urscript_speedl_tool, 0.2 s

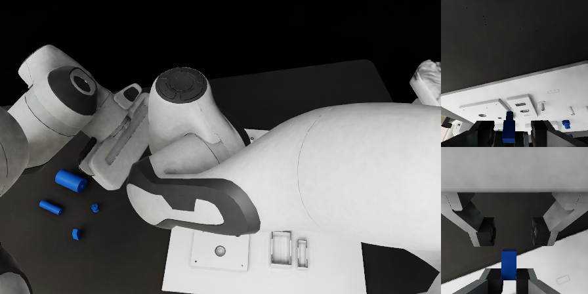R -97 668 366, -15 99 7, 42 0 91, 11. L -132 666 386, 65 70 -31, 42 1 91, 32. Camera 765, 0 85 53, 100 0 0

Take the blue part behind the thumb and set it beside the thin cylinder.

speedl(in_tool([0.000, 0.000, 0.000, 0.00, 0.00, 0.00]), a=5) # right
rq_move(255) # right
speedl(in_tool([0.001, 0.000, 0.017, 0.00, 0.00, 0.00]), a=5) # left
rq_move(151) # left
